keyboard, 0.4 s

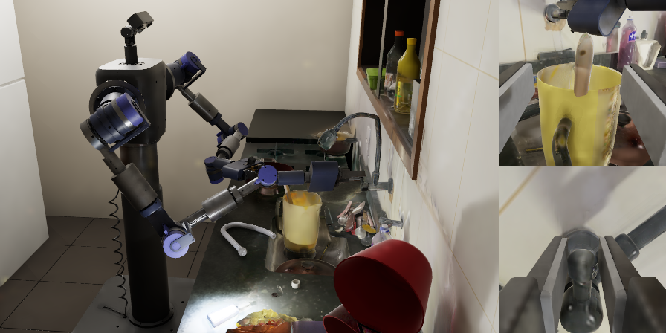R 363 600 1557, 100 -2 3, 0 -74 -67, 18. L 70 679 1768, 74 -6 -67, -67 0 -74, 49. Camera 842, 0 34 94, 100 0 0

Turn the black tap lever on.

R> f1 w2 k2 x3
